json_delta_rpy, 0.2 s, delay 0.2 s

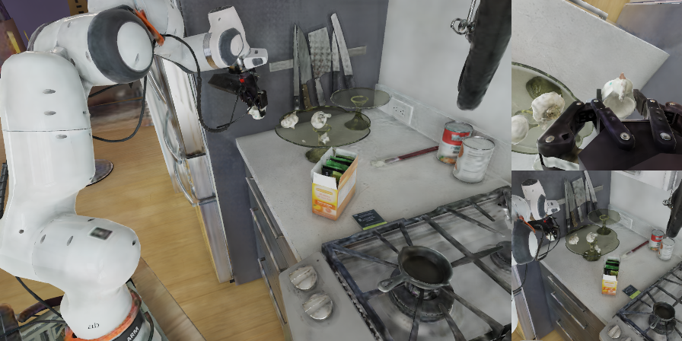R 665 292 153, 26 0 -97, 2 100 0, 48. Camera 38 -491 576, 50 67 -55, 75 -65 -10

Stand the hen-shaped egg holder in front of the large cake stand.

{"arm": {"position": {"x": -0.1, "y": 4.8, "z": -28.4}, "rotation": {"roll": -0.1, "pitch": 0.3, "yaw": -1.7}, "grip": 0.09}}
